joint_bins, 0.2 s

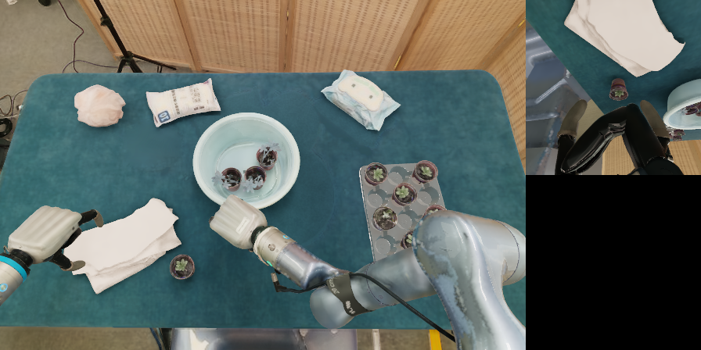R joints 87 -87 3 -102 -26 51 -51, 372 35 111, -21 15 -97, 61 79 -1, 66, tips -22 86 128, -36 141 144, -29 81 87, -42 78 75, -55 82 61. L joints 2 -58 -56 -105 127 3 -29, 359 327 177, -18 -49 -85, 94 -33 0, 70, tips 33 79 128, 49 139 137, 46 76 89, 53 76 66, 69 76 56. Camera 209 -26 859, 37 0 -93, -6 -100 -2

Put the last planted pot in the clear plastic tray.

140 119 132 133 135 127 125 184 128 128 128 128 128 128 128 128 128 128 128 128 128 128 128 128 128 128 128 128 128 128 198 128 128 128 128 128 128 128 128 128 128 128 128 128 128 128
